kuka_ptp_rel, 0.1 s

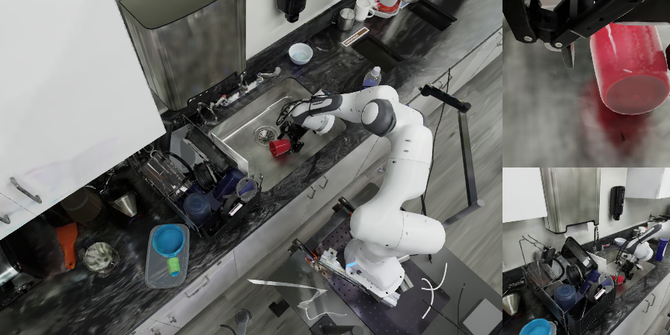R joints -54 65 30 -98 7 146 -116, 582 -172 41, 15 52 -84, 95 -31 -2, 88. Camera 49 510 1491, 34 -31 -89, -67 -74 0

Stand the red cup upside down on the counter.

PTP_REL {A1 0.07, A2 0.10, A3 -0.01, A4 0.01, A5 0.00, A6 0.10, A7 0.00}
